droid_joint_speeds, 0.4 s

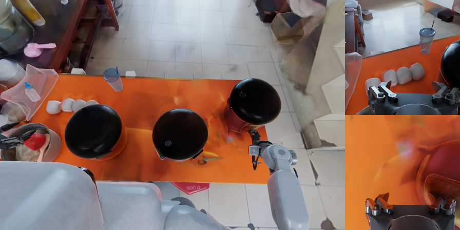R joints 41 -28 -87 102 -22 9 -48, 330 -637 57, 43 -15 -89, 90 9 43, 87. L joints 134 -48 -113 -122 -51 35 49, 298 459 267, 76 -29 -59, -37 -93 -2, 89. Camera 107 -175 931, 38 -1 -92, 3 -100 2

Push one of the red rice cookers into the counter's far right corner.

[0.02, 0.10, -0.03, -0.05, 0.03, -0.05, -0.01, 0.00, 0.00, 0.00, 0.00, 0.00, 0.00, 0.00, 0.00, 0.00]
